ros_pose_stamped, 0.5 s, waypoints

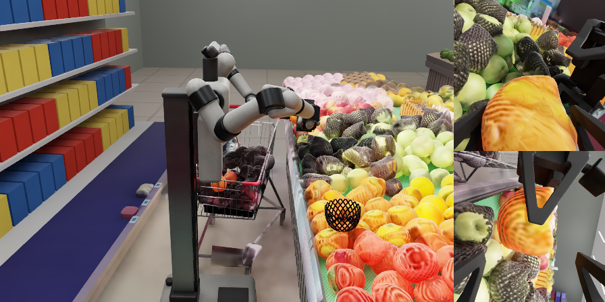R 422 115 140, 2 96 -27, 6 27 96, 89. L 408 175 124, 74 -67 -8, -59 -70 40, 79. Base. Camera 149 -1679 628, -3 94 -34, 100 3 0
right_pose: {position: {x: 0.4218, y: 0.1149, z: 0.1398}, orientation: {x: -0.031, y: -0.797, z: -0.603, w: 0.010}}
right_gripper: {position: 0.0889}
left_pose: {position: {x: 0.4078, y: 0.1753, z: 0.1242}, orientation: {x: 0.724, y: -0.118, z: 0.569, w: 0.372}}
left_gripper: {position: 0.0793}
base: {forward: 0.0000, left: 0.0000, turn_left: 0.000}

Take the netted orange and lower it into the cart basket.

right_pose: {position: {x: 0.4216, y: 0.0871, z: 0.1497}, orientation: {x: -0.030, y: -0.803, z: -0.596, w: 0.011}}
right_gripper: {position: 0.0899}
left_pose: {position: {x: 0.3663, y: 0.2149, z: 0.0974}, orientation: {x: 0.754, y: -0.150, z: 0.540, w: 0.343}}
left_gripper: {position: 0.0700}
